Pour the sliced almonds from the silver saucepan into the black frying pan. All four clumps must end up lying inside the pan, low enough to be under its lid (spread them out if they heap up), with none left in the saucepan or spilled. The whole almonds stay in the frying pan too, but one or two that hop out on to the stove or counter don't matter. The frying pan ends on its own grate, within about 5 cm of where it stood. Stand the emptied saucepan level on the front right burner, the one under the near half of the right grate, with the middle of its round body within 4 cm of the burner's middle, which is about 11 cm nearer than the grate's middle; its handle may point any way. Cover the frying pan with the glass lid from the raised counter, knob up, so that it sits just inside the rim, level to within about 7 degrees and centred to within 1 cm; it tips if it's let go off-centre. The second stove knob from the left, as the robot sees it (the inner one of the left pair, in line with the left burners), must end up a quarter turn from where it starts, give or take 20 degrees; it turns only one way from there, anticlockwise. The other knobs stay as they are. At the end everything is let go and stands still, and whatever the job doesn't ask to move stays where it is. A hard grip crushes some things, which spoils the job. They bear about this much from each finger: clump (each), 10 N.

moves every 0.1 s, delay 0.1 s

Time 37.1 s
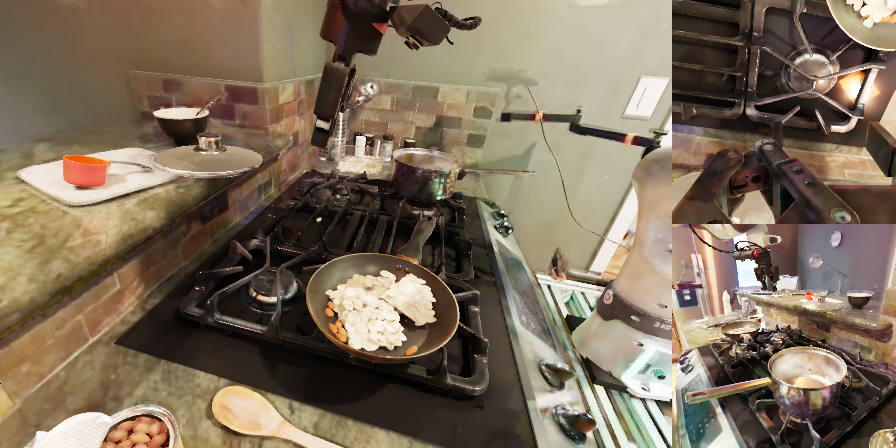C529 R495527370476597504487500401064e631455359

R463494522500498507510
R458493526500498508509
R466495520500498506500
R464496521500498507511
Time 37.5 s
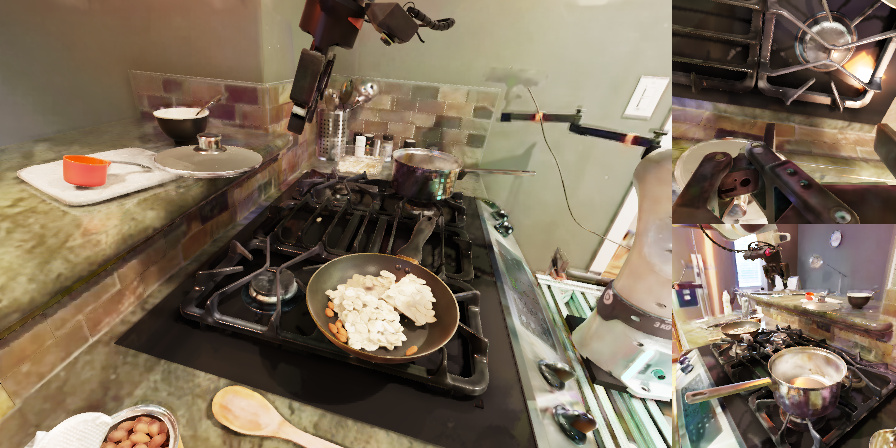C529 R486525377471596505488501401074e625456361

R461496521500498508511
R457496525499498509511
R466497519499498507500
R464498520498498507500
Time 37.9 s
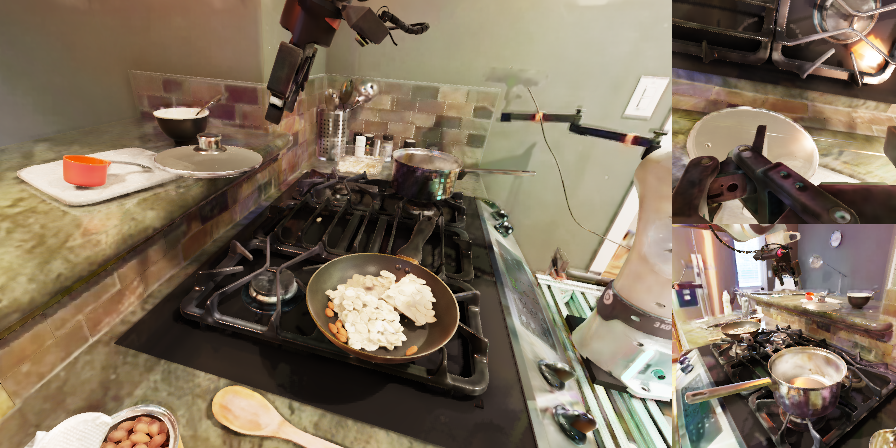C529 R478524385466594506489502401085e619458363

R461498520498498508500
R456498523498498509500
R465499517498499507500
R463500519498498507500
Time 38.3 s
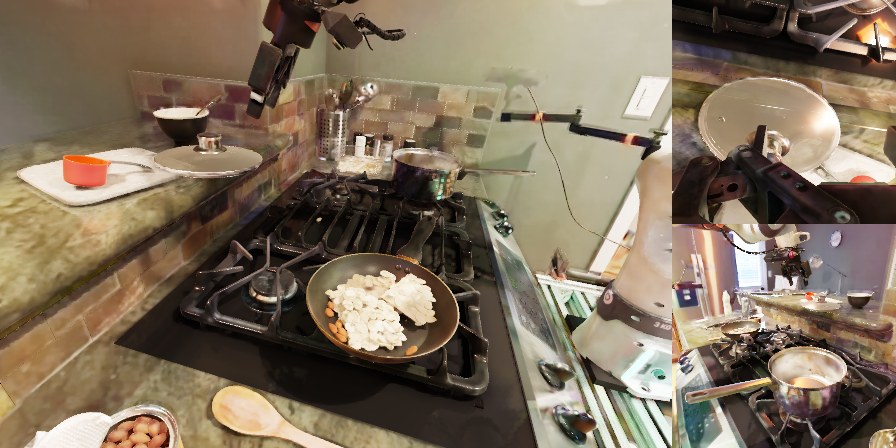C529 R469524392461592506489502401085e612460365

R460500520498498508500
R458500523498498509500
R464501519499498508500
R467502516499499506500
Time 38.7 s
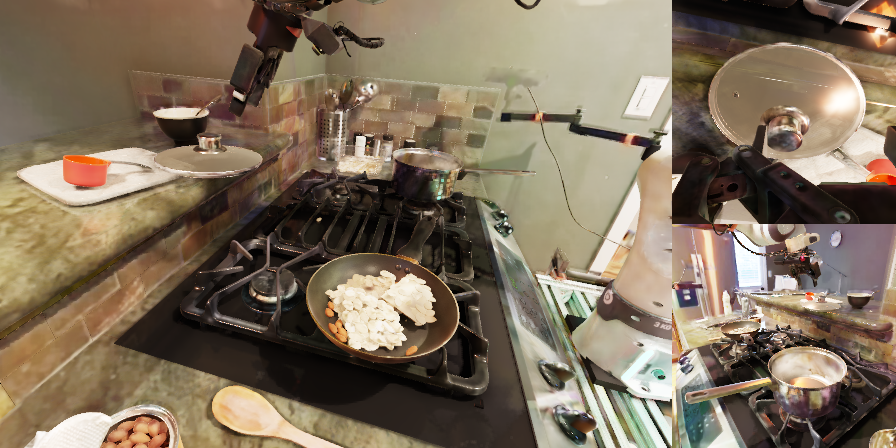C529 R460525399457590506490502400085e606463368

R470501513498499504500
R472500511498499504500
R475500510498499503500
R479500508498499503500
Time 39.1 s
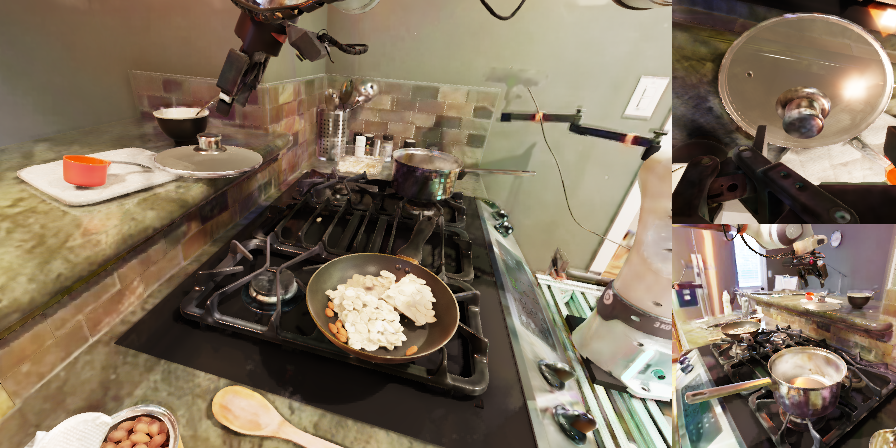C529 R454527403455589506490502401085e600467370

R483500505498499502500
R485499503498499502500
R487499503
R488499503
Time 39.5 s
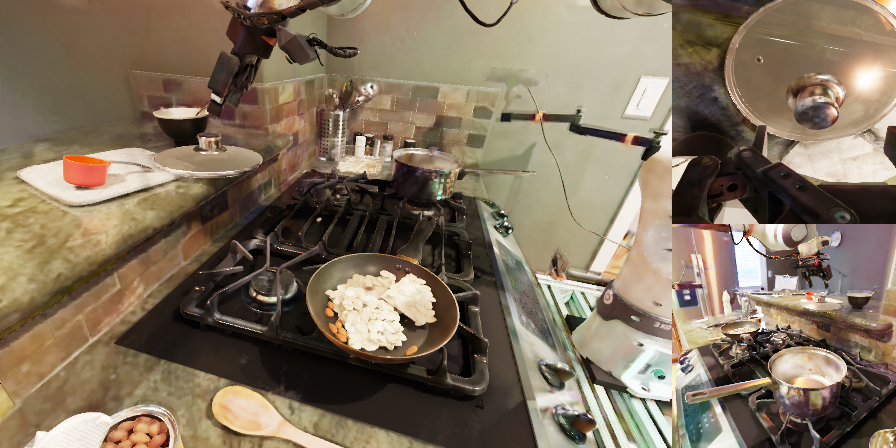C529 R450527406454589507490502401085e596469371

R489500503
R491499501
R493499499
R495498497
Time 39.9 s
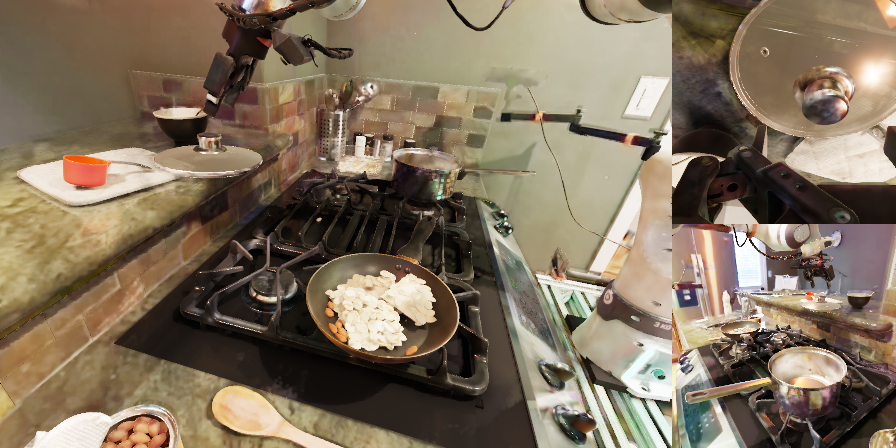C529 R448528407454589507490502401085e594471372

R497498496
R498498496
R498498497
R499499497
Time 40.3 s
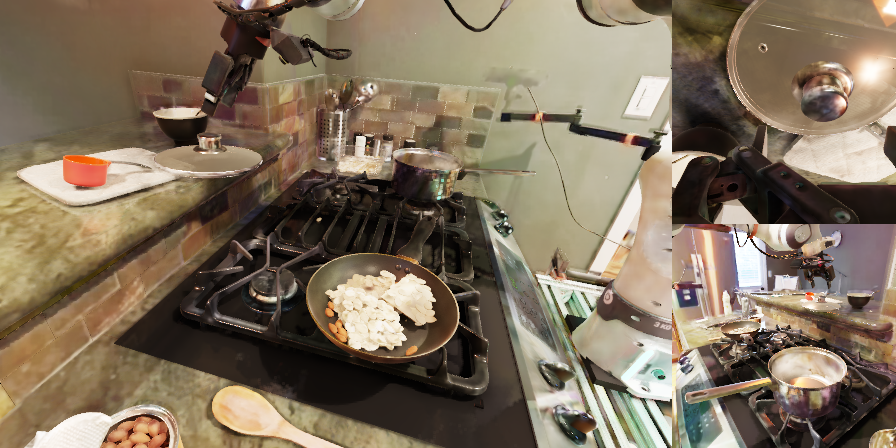C529 R448527407453588505491500400085e594471372

R499500497
R499500498
hold
hold
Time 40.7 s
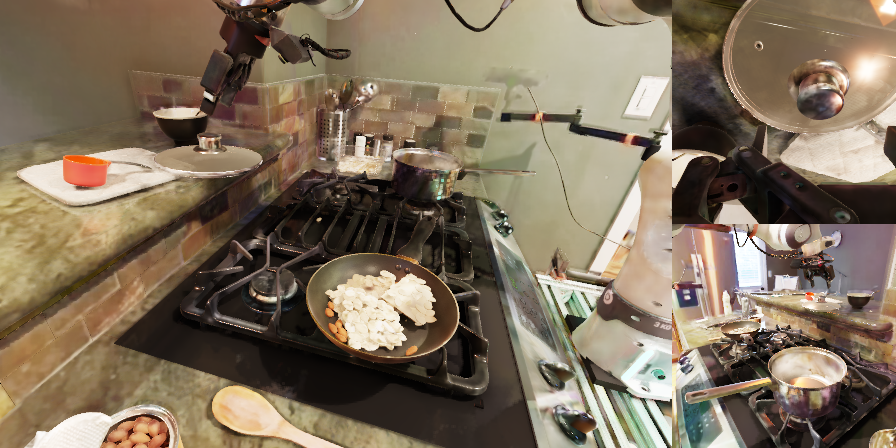C529 R447527406453588504491500400085e594471372

hold
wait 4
R495514499
R489528499
R485537498
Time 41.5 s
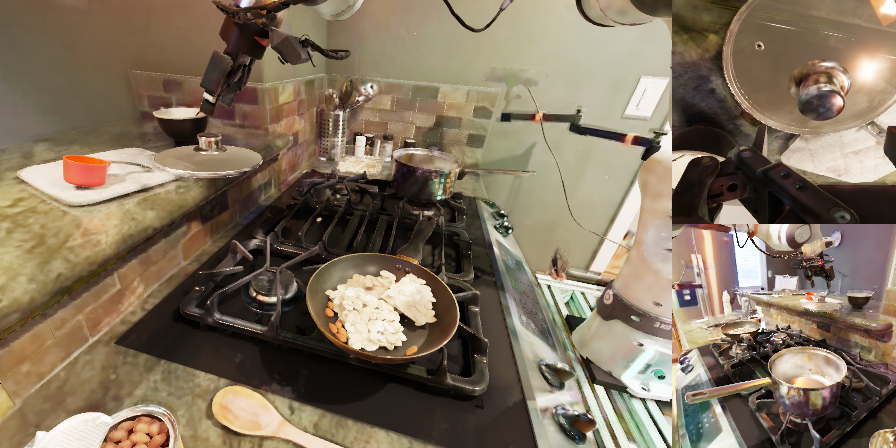C529 R447530406454589504491500400085e592472372

R483534499
R483527500
R487513501
R491503501500500503500
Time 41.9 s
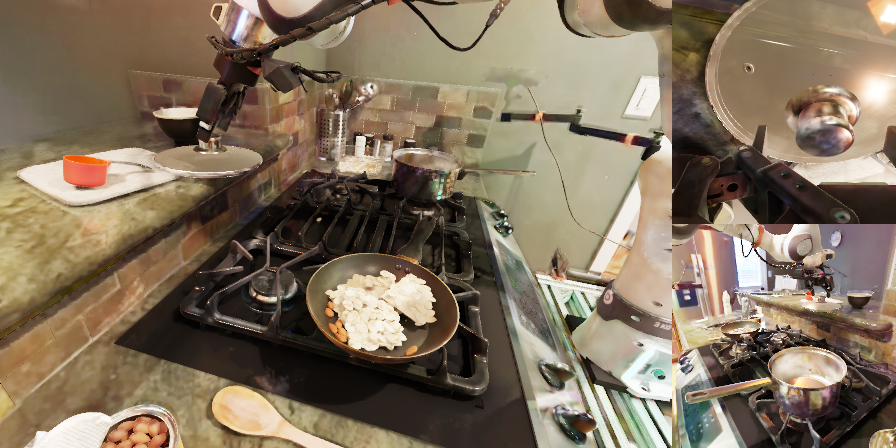C529 R444540406456590504491500400085e589475372

R493497501500500503500
R495496500500500503500
R496497501501500503460
R496498501501500502460
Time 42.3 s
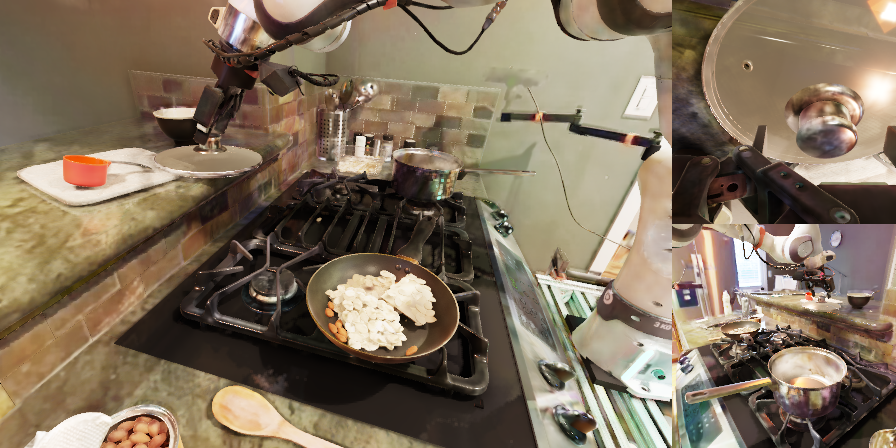C529 R443540406455589504491500400083e588476373

R497499500500500502460
R498500500500500501460
R499501500500500501460
R500501499500500501460
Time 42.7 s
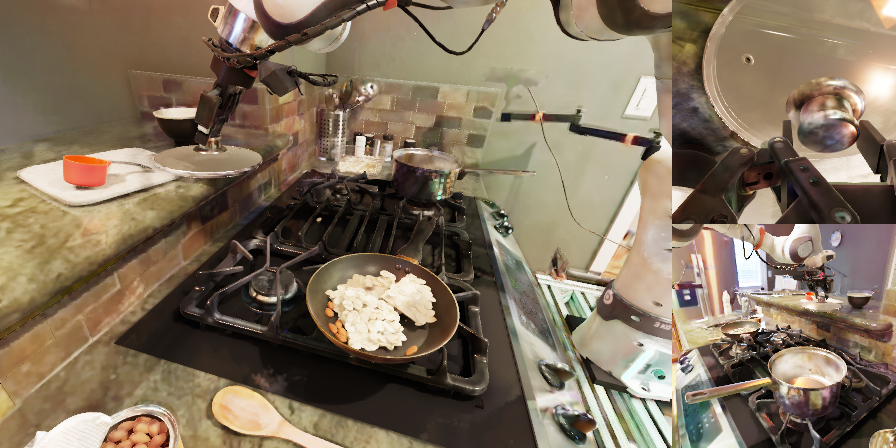C529 R442539406454589504491500400044e588476373

R500501499500500500460
R501501499500500500460
R501501499500500500460
hold
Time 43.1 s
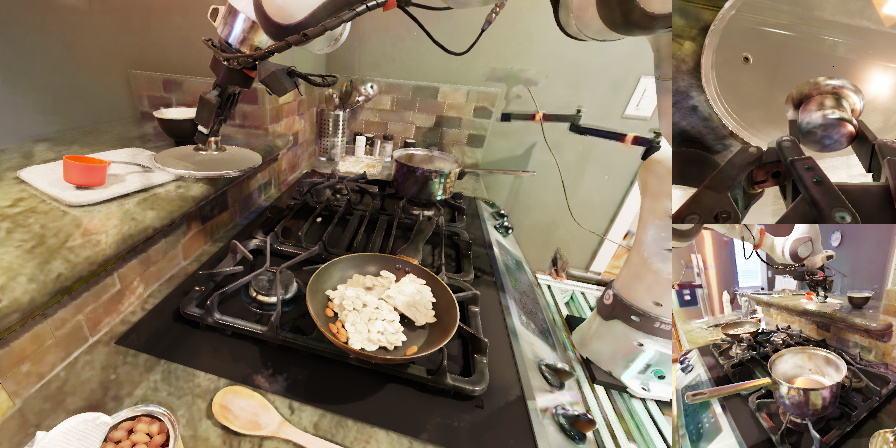C529 R442539406453588504491500400044e588476373

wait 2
R502501500
R505495499
R507489498
R516481490
R526473483501500499490
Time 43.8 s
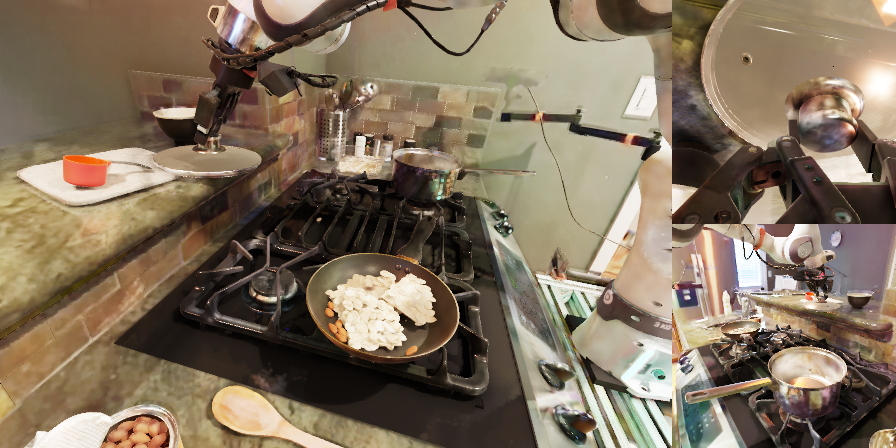C529 R442539405453588504492500400044e589475372

R536469476
R543468472
R547470471503502499490
R549475470503503499490
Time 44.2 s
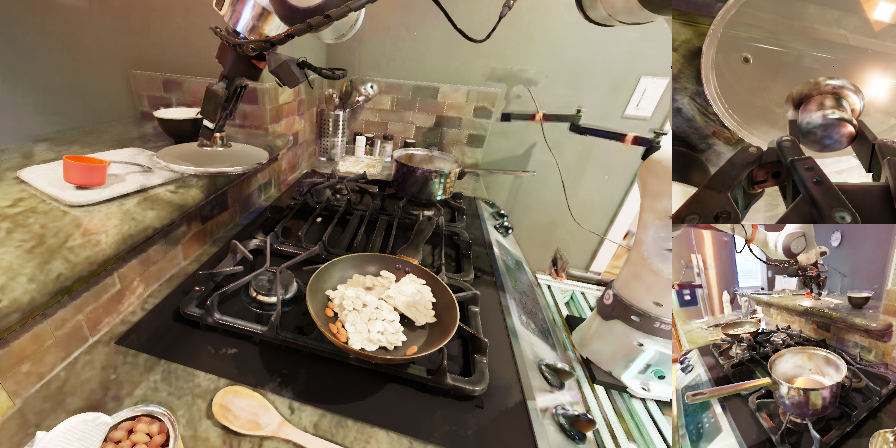C529 R449534397454589502494499400044e596470369

R549479470503503499490
R549482470502503500490
R540484479502503501490
R540486480502503501490
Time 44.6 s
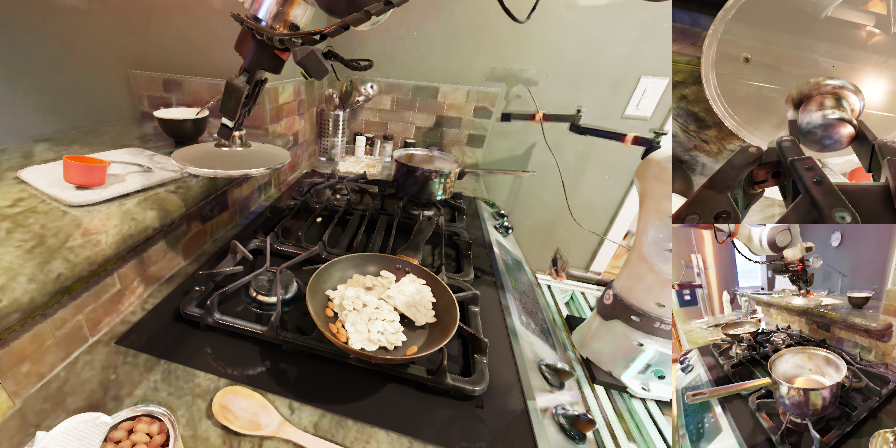C529 R461532387456590503494500400044e606463365

R540487479503503501490
R542487476503503501490
R535486480502503501490
R536487479502503502490
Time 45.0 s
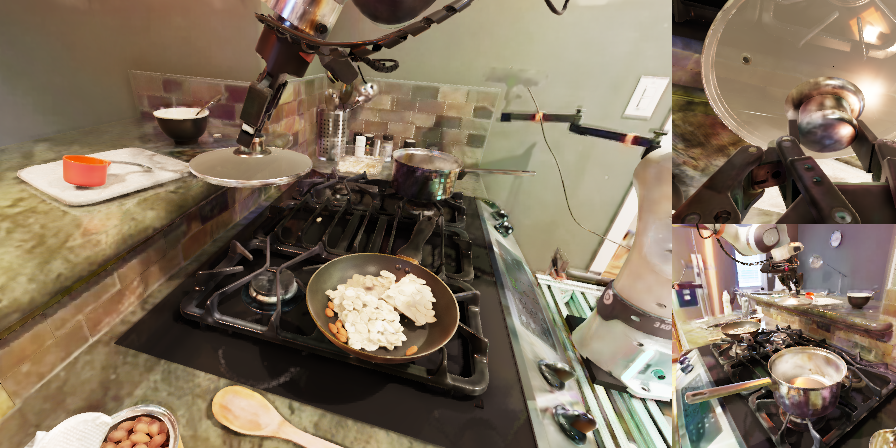C529 R470532379457590504493501400044e616459363

R537488479502503502490
R540489476502503502490
R533488481502502502490
R534489480502502502490
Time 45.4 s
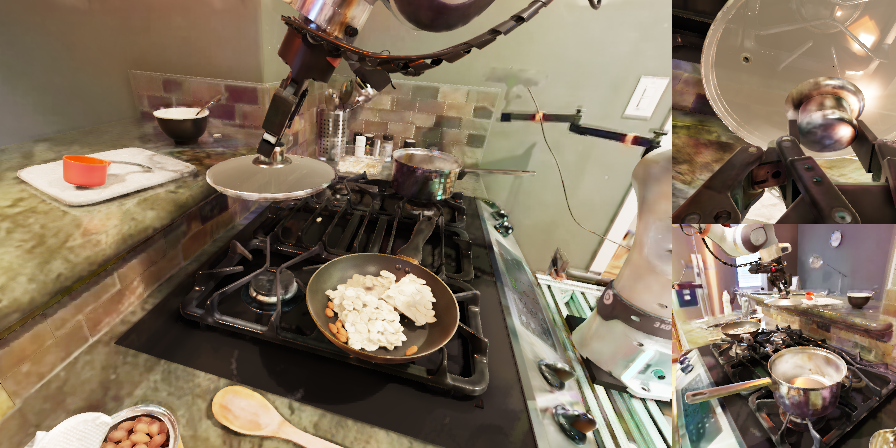C529 R479533370458590505494502400044e624456360

R535490479502503502490
R537492476502503502490
R531491481502503503490
R531492481502503503490
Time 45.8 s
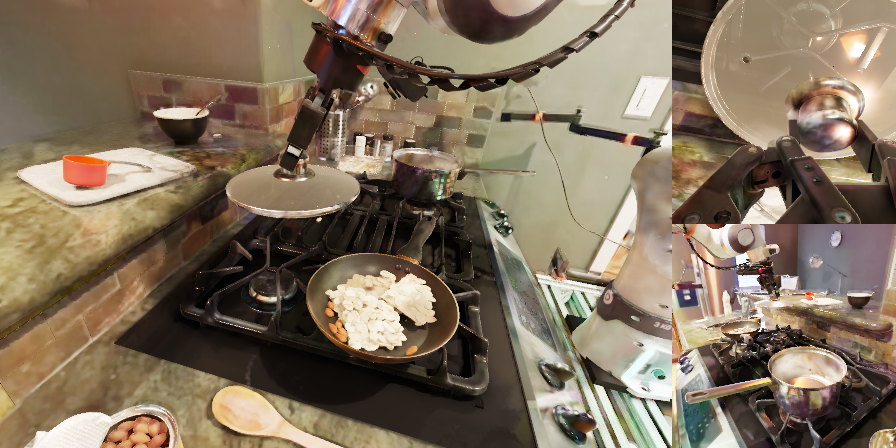C529 R488535362458591505494503400044e632455358

R533494480502503503490
R535496477501503503490
R529494482501503503490
R529495482501503503490
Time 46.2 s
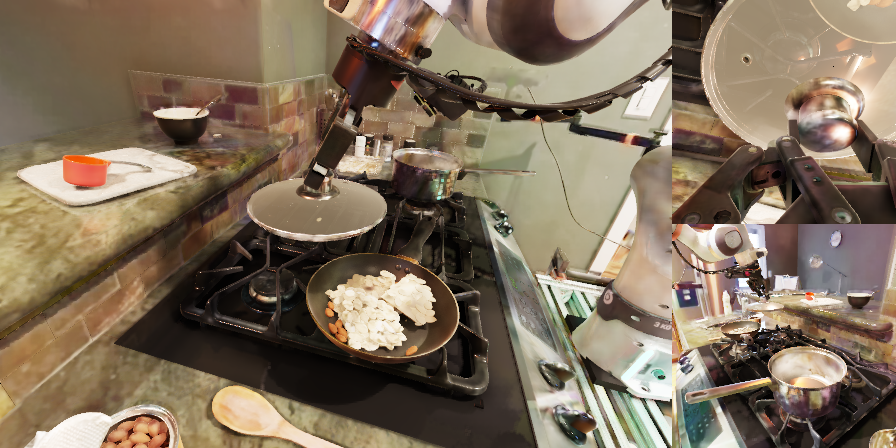C529 R497538354459591506494503400044e640454357

R529497482501503503490
R532500478501502503490
R525497483501502504490
R525501483501502504490
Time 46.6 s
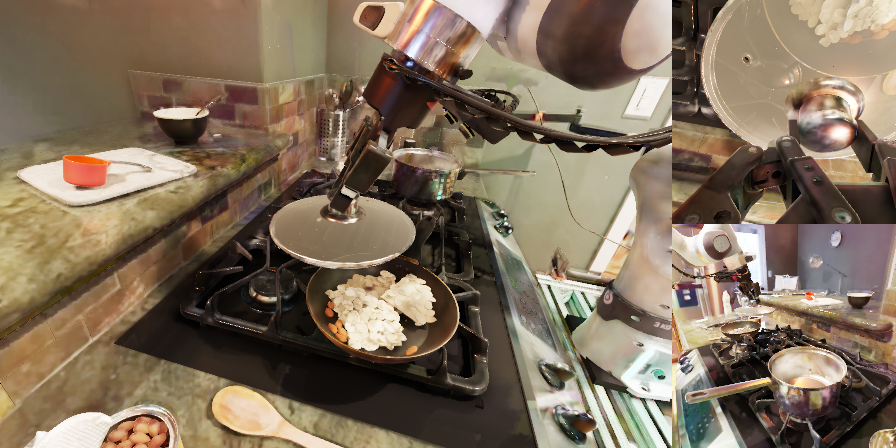C529 R506542346459591506494504400044e646454355

R525504483501503504490
R526508482501503504490
R521504485501503504490
R516505489501502504490
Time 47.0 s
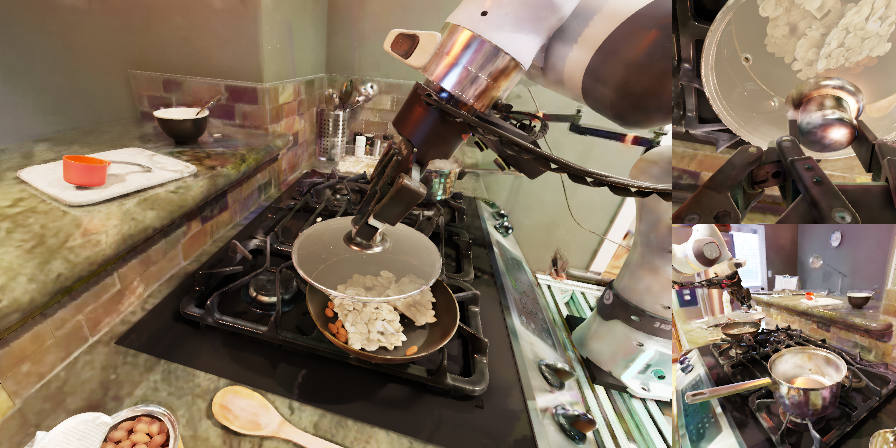C529 R513549340459591506493504400044e651455354

R510504494501502504490
R506504497500502504490
R503502498500503503490
R501499499500503503490
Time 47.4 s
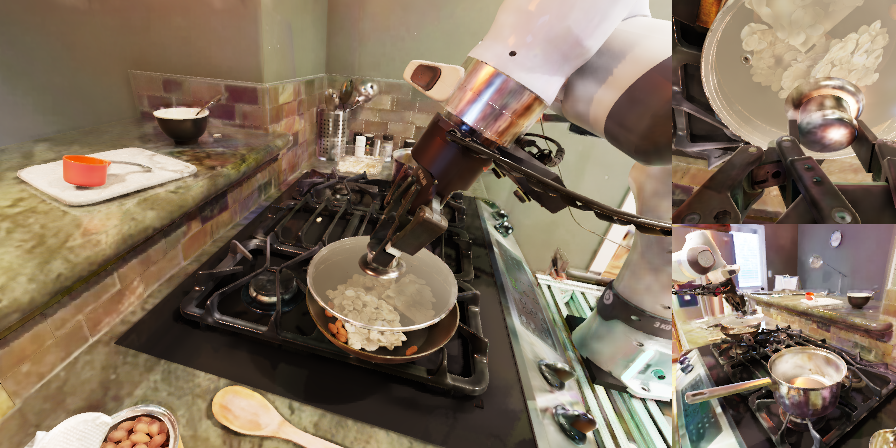C529 R517555338459591507493504400044e652455353

R499496498500502503490
R497495499500502504490
R496495499500502504490
R496495499501502503490
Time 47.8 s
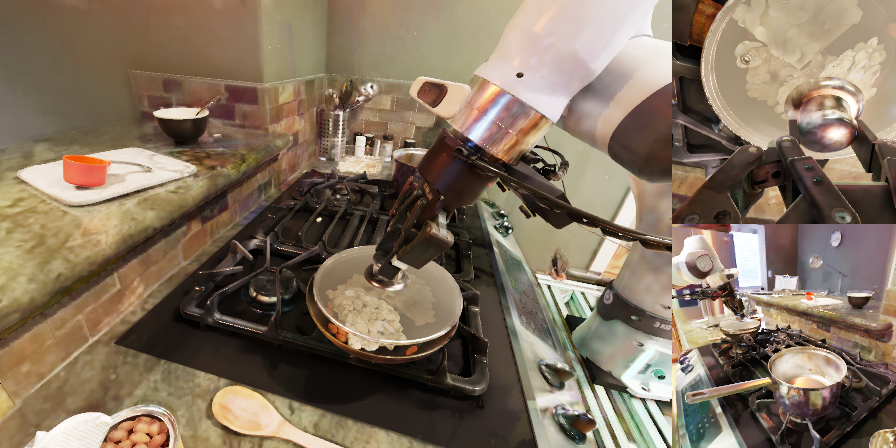C529 R519558337458591506493504400044e652455353

R496495499501502503490
R494493500500502503490
R492491501500502503490
R492490503500503503490
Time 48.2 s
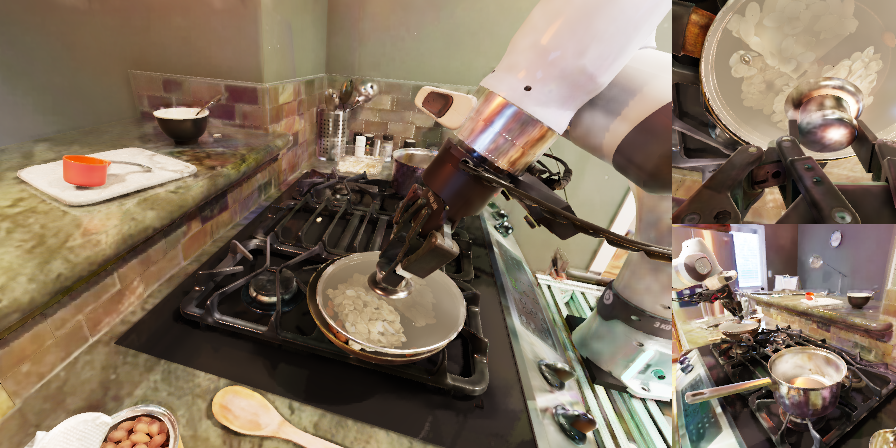C529 R520559336458591507494504400044e652455353

R492489503500503503490
R492489503500502503490
R492489503500502503490
R493490503
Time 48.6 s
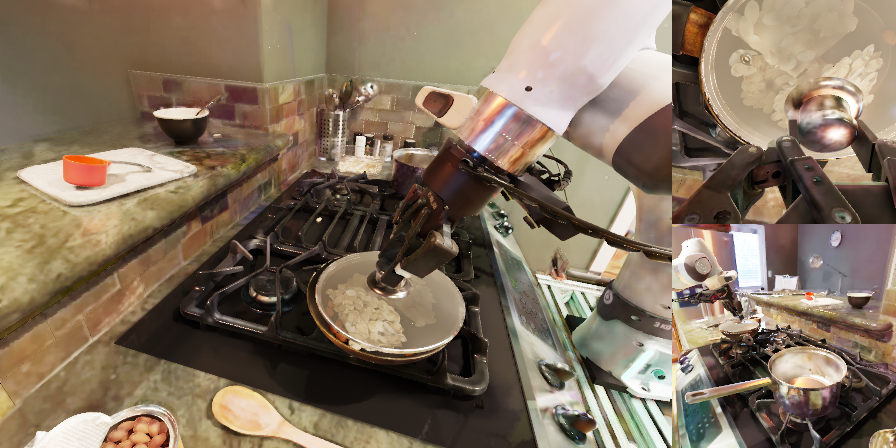C529 R519559336457590507493504400044e652455353

R494491502
R496493501
R497495501
R499497501
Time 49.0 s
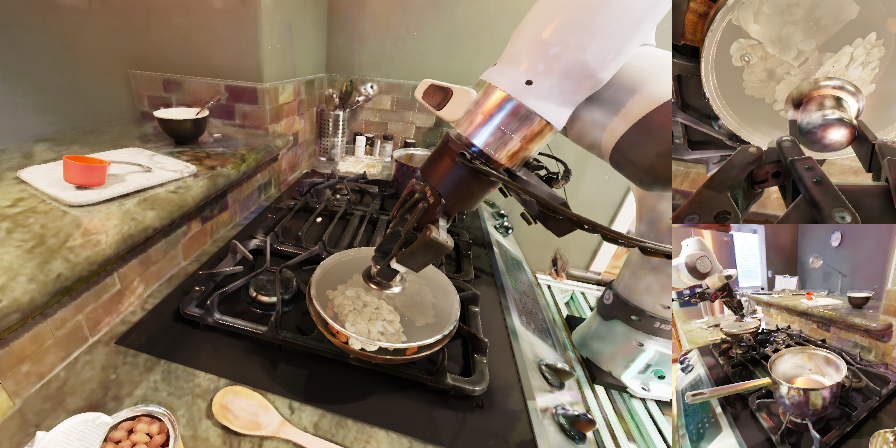C529 R518557336456589507491504400044e652455353

hold
hold
hold
hold
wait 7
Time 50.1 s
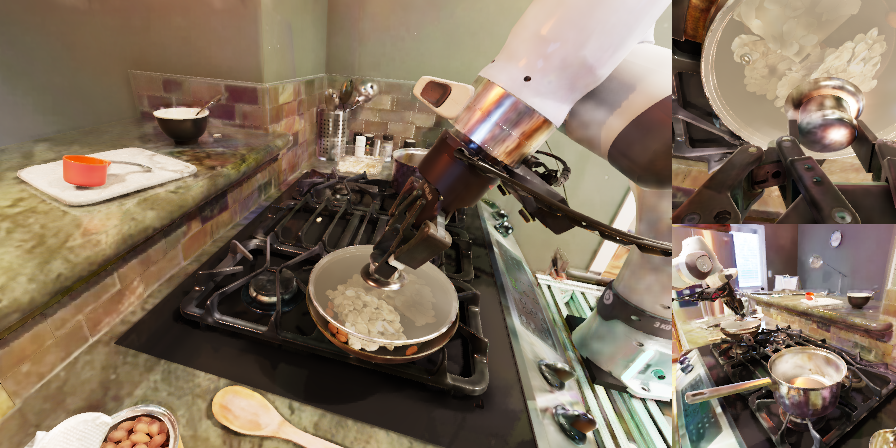C529 R518557337456589507491504400044e652455353

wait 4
R500503500
R500506501
R499509501
R499512501
R499515501
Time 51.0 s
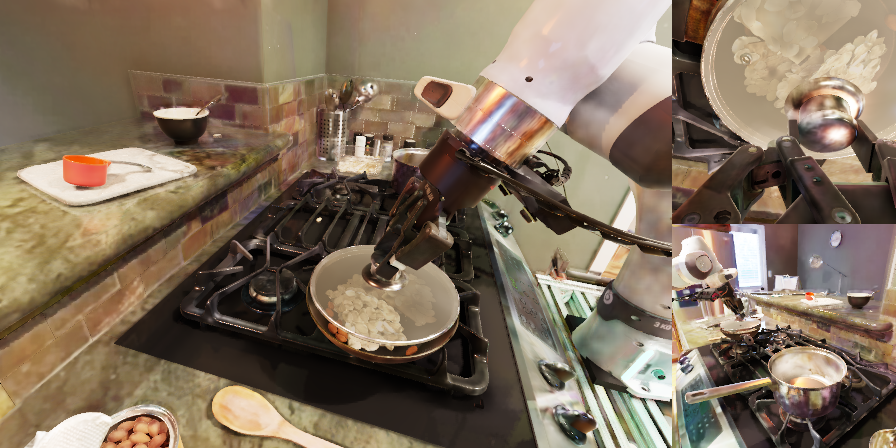C529 R518557337456590508492504400044e652455353

R498514501
R496511500
R495508500
R495506500
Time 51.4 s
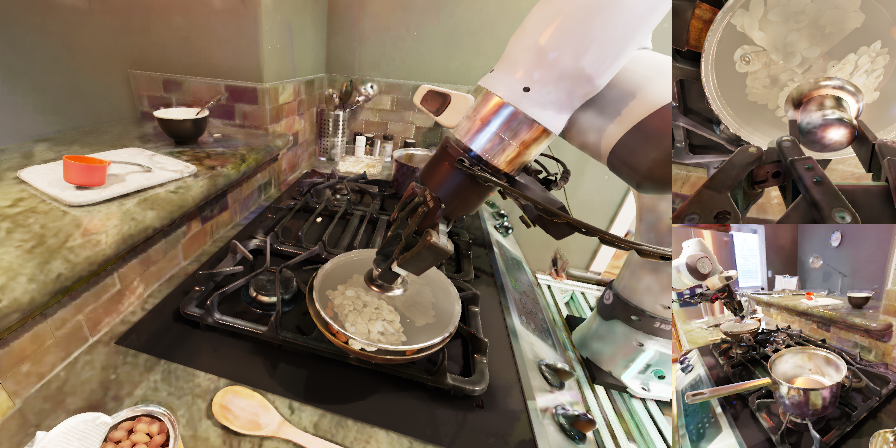C529 R519559337457590508492505400044e652455353

R495506500
R495506500
R496506500
R497505499
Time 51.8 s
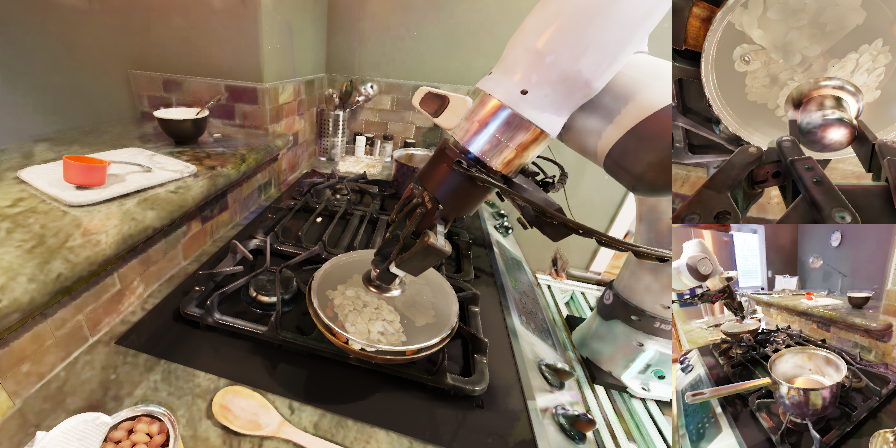C529 R518560337456590508492504400044e651455353

R498503499
R500502498
R501502498
R501502498
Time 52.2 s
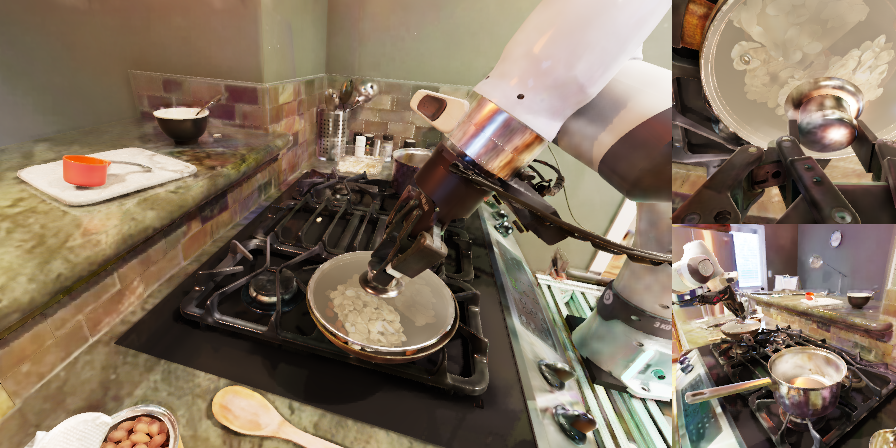C529 R517560337456589508491504400044e650455353

R501502499
R501502499
R501502499
R501502499
R501502499
R501502499
R501502499
R501502500500500499522
R501502500500500499522
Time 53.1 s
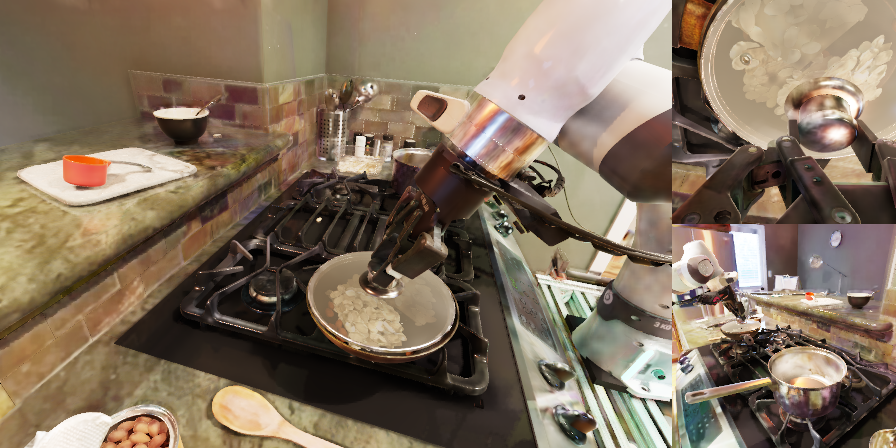C529 R517560337455589507491504400044e650455352

R501502500500500499522
R500500500500500499516
R500498501500500500506
R500497501
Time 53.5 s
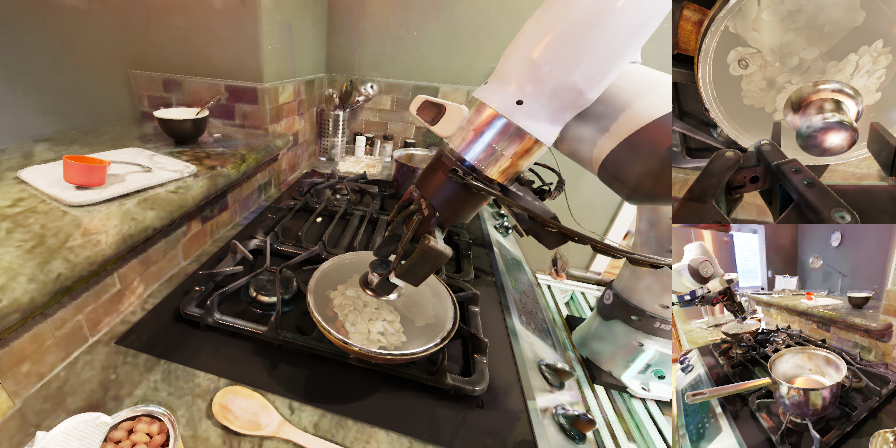C529 R518561337456590507491504400066e649455352

R500497501
R500497501
R500497501
R500497501
R500497501
R500497501
R513485500500501496500
R526472498499501492500
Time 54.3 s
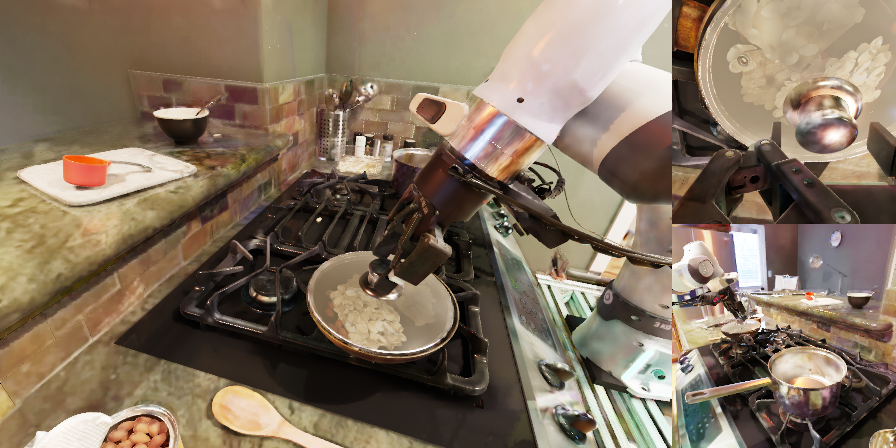C529 R518560337456590507490504401066e652455353

R541472496499502486500
R550475494499502483500
R551484495498502483500
R551494496498501484495
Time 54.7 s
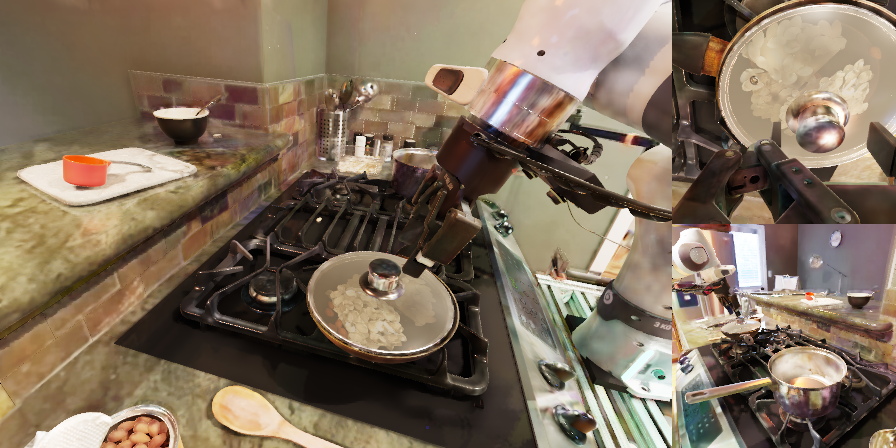C529 R529553336469595508487504401066e660456354

R551501496498501484495
R553506496498501483500
R540506497498501487500
R540508497498501488494
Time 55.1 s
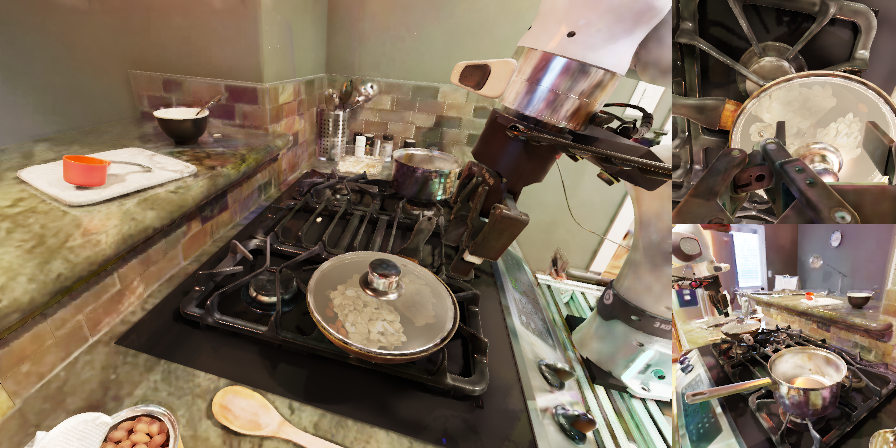C529 R542553334484598507485504401060e666458356

R544512498498501488494
R551515497498501486495
R540512498498501490500
R540514498498501490494
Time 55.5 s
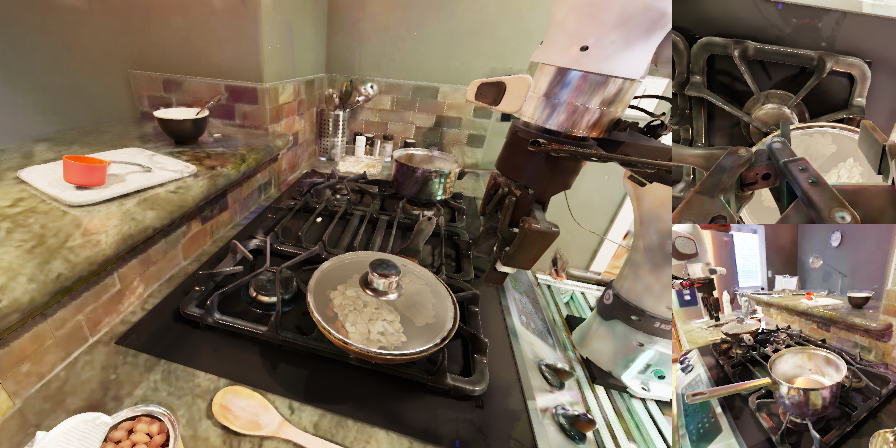C529 R553556333495600506483505401054e669459357

R543517498498502489494
R549520497497502487495
R539516498498502490500
R538518498498502490495
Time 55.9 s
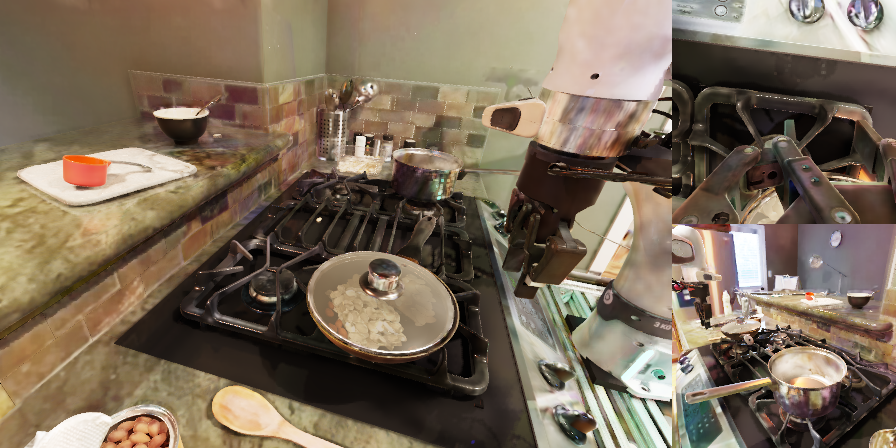C529 R564561333506600504482505402048e672460358

R541521497498502489495
R546525496498503487500
R536520497498502490500
R534522498499502492500
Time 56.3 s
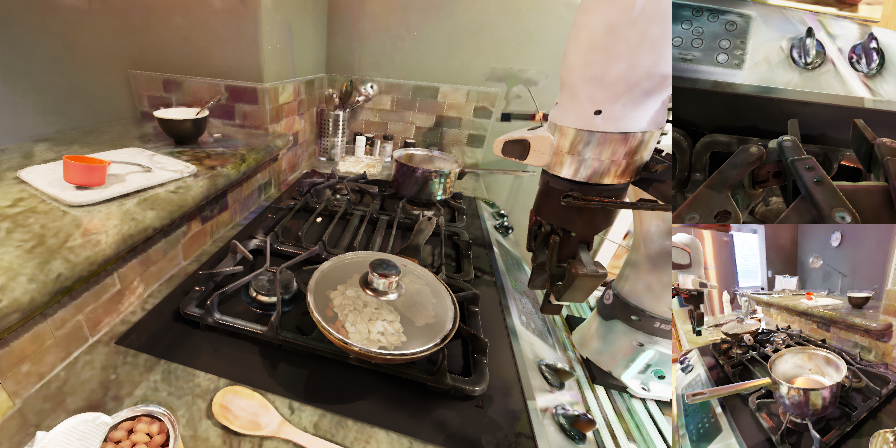C529 R574567332516599502481505402043e673460359

R535526497499502494500
R537529496499502495500
R531525497500502496500
R524524497
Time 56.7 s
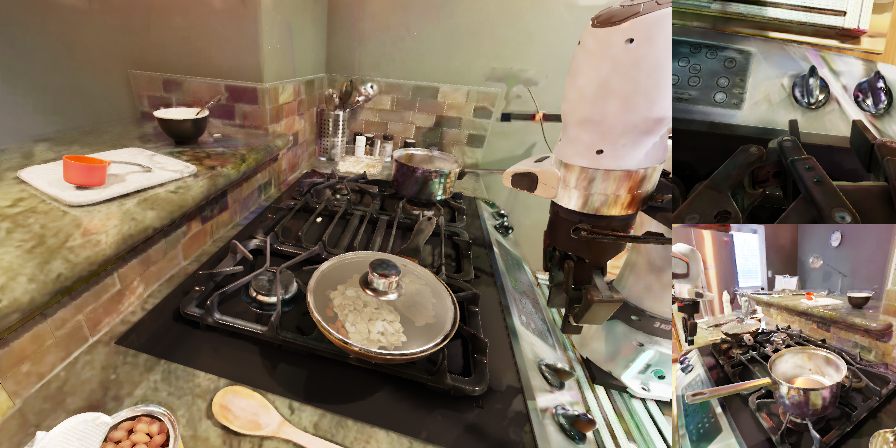C529 R583574331523597501481505402043e674461360

R517523497
R514523497
R512521497
R511518497
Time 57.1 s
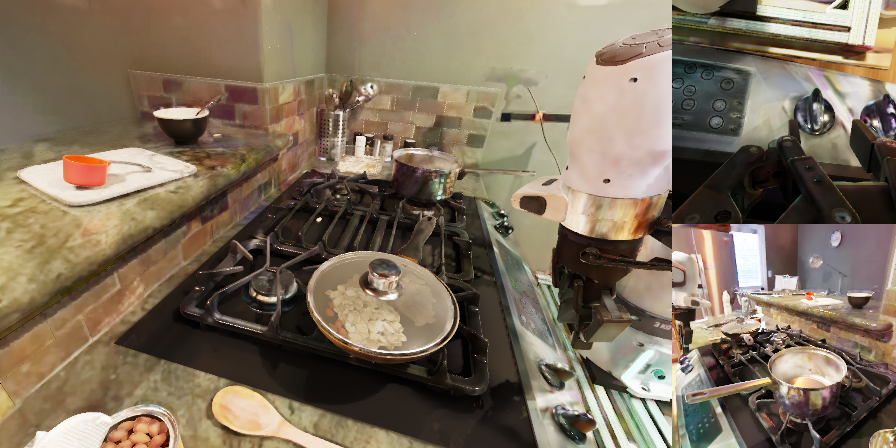C529 R587580330523597500481505402043e675461361

R509516497
R508514497
R507513498
R507513498
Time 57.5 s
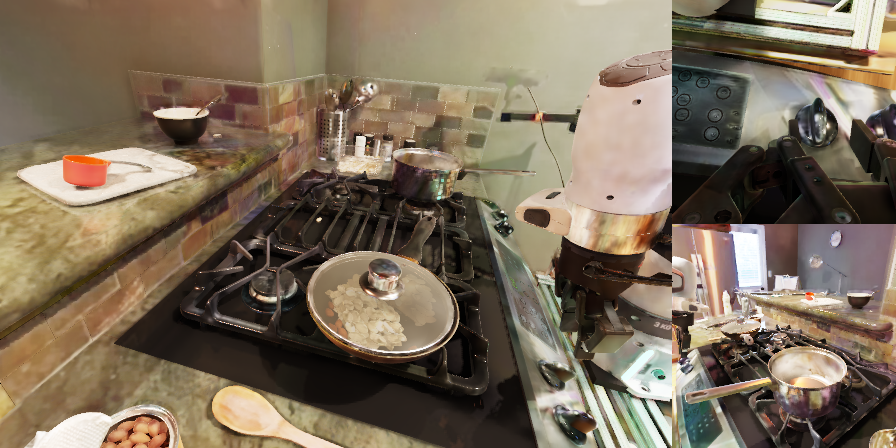C529 R589583330523597500481505402043e675461361

R507513497
R506510497
R505508497e503501497
R503506498
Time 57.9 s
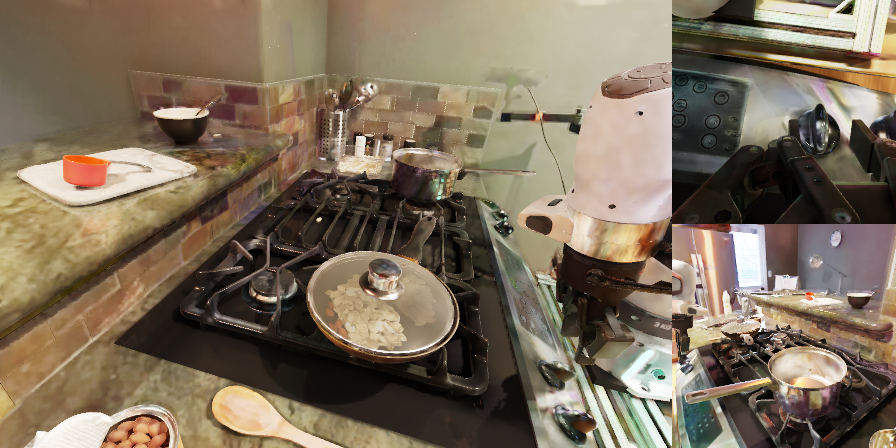C529 R590585330523597500481505402043e675461361

R502505499
R501505500
R501504501
R501504501
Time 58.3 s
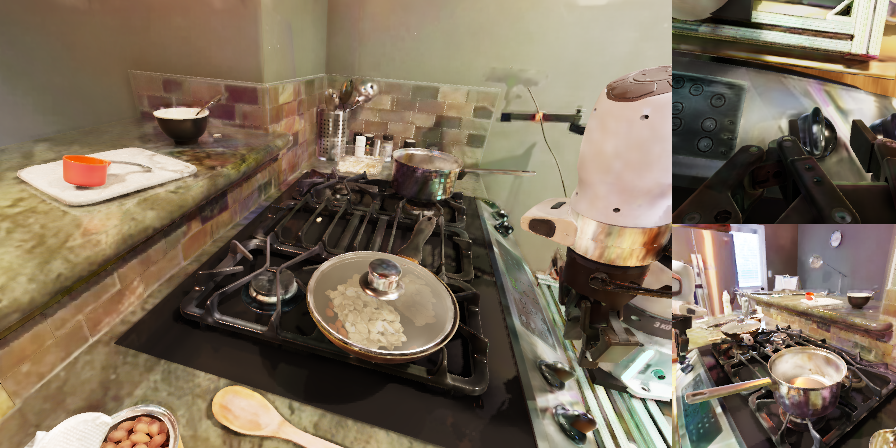C529 R591586329523597500481505402043e675461361

R501503501
R500501501
hold
hold
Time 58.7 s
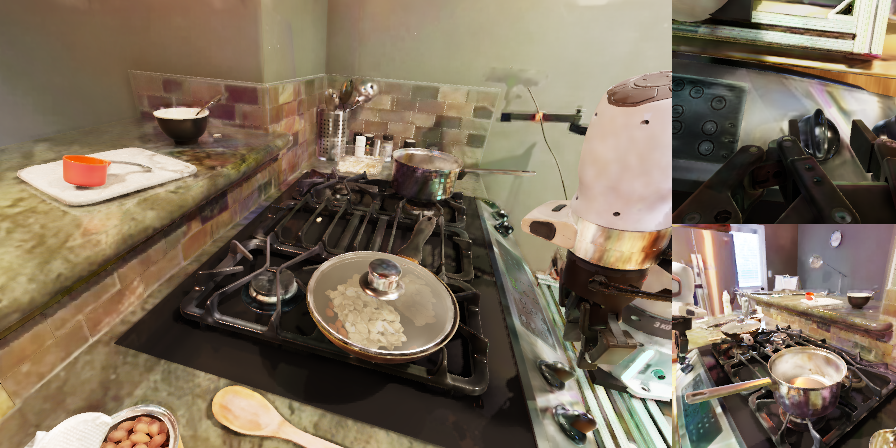C529 R591586330522597501480505402043e675461360

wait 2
R500514499
R499529499
R501528500
R502527500
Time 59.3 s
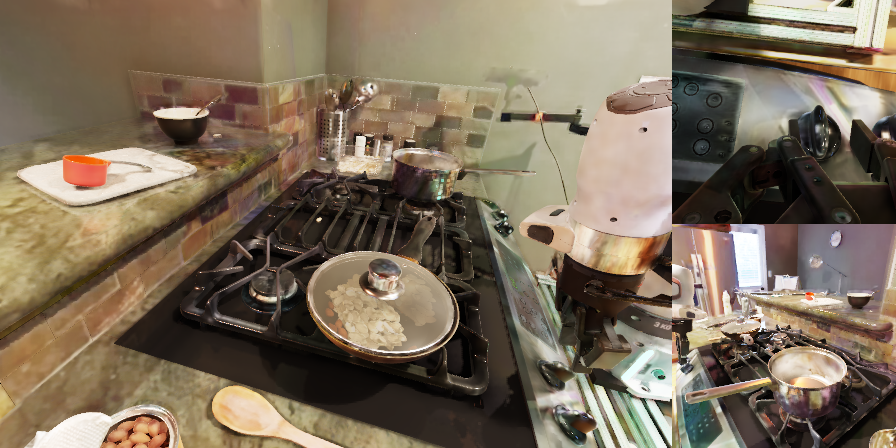C529 R590591330520598501479505402043e673460359

R501523498
R500516497
R501511498
R501506498
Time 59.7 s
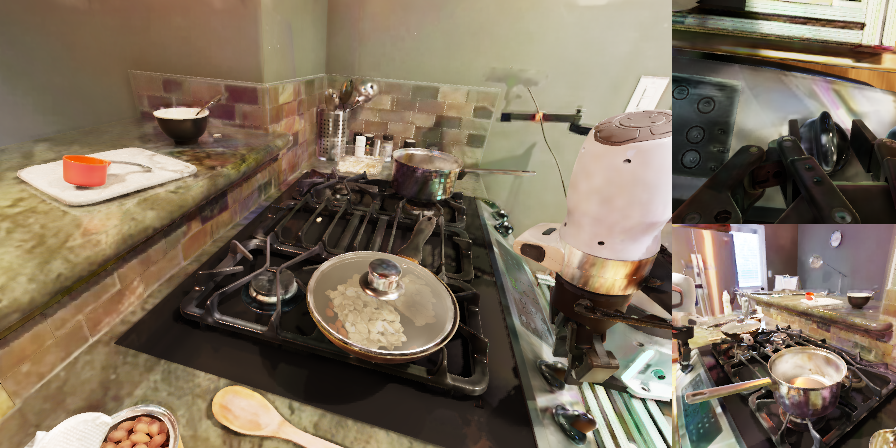C529 R591596330521598501479506402043e667458358

R501503498
R500502498499499499460
R500502498499499499460
R500502499499499499460
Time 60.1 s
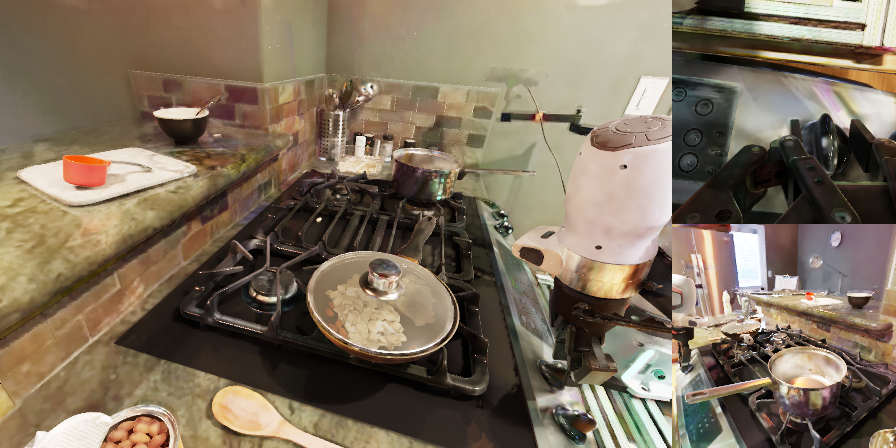C529 R591596330521598501478505403030e666458358

R500501499499499499469
R500500499499499500479
R500498503500499500486
R500498503500499500486
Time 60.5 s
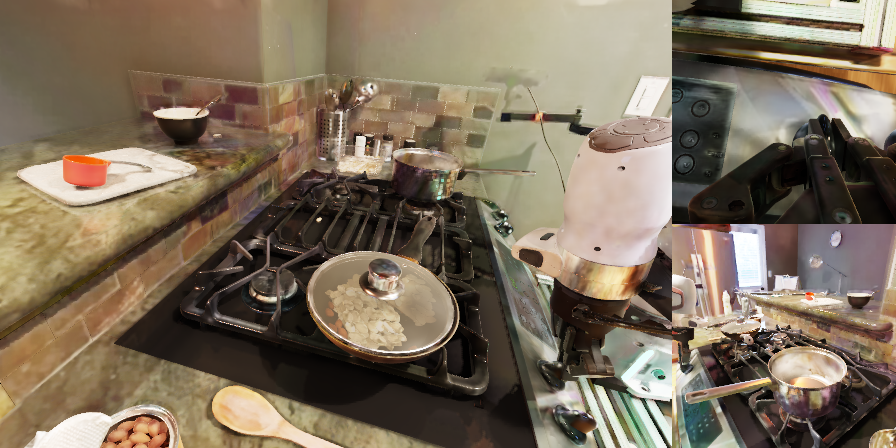C529 R591597329522598500478505402013e665457357

R500498503500499500486
R500498503
R500498503
R500498503
R500498503
R501498503504491498490
R501498504508484497490
R501498505513479496490
R501498505515476495490
R501498505516475494490
